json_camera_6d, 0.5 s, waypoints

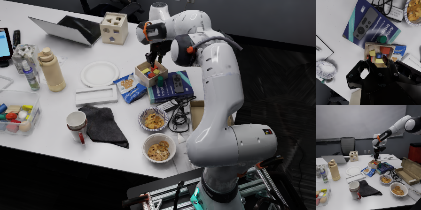R -8 -221 1537, -4 66 75, -71 51 -48, 50. Camera 1159, 1 -66 -76
{"arm": {"position": [-0.008, -0.221, 1.537], "rotation": [0.702, 0.553, -0.450, -0.712, 0.512, -0.481], "gripper": 0.050}}

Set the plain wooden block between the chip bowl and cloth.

{"arm": {"position": [-0.006, -0.221, 1.543], "rotation": [0.703, 0.536, -0.467, -0.711, 0.528, -0.465], "gripper": 0.050}}
